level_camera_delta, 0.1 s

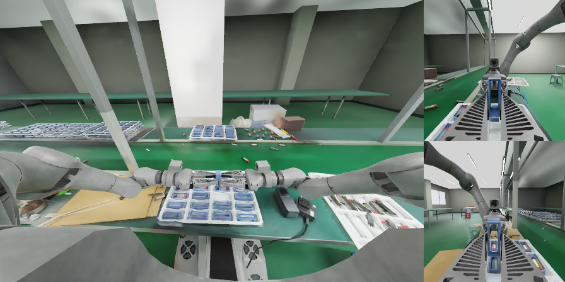R 39 433 389, -100 0 1, 1 0 100, 32. L 6 432 390, 100 3 -2, -2 0 -100, 25. Base. Camera 577, -1 50 86, 100 2 0

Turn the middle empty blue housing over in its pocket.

R503498499500500500508 L501504497500501502475 B500500500
